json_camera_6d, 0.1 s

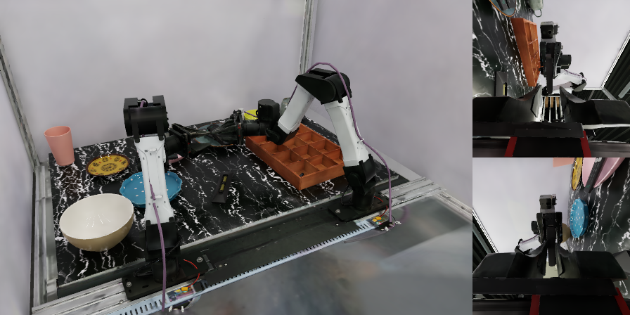R -64 -77 1220, -100 5 -7, 1 86 51, 16. L -101 -62 1183, 73 -35 58, -1 -86 -50, 38. Camera 705, 0 -86 -51
{"right": {"position": [-0.064, -0.077, 1.220], "rotation": [-0.086, -0.507, 0.858, 0.010, 0.860, 0.510], "gripper": 0.016}, "left": {"position": [-0.101, -0.062, 1.183], "rotation": [-0.679, -0.366, 0.636, -0.008, -0.863, -0.504], "gripper": 0.038}}

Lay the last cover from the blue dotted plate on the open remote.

{"right": {"position": [-0.064, -0.077, 1.220], "rotation": [-0.086, -0.507, 0.857, 0.007, 0.860, 0.510], "gripper": 0.002}, "left": {"position": [-0.122, -0.042, 1.168], "rotation": [-0.629, -0.479, 0.612, 0.109, -0.834, -0.541], "gripper": 0.038}}
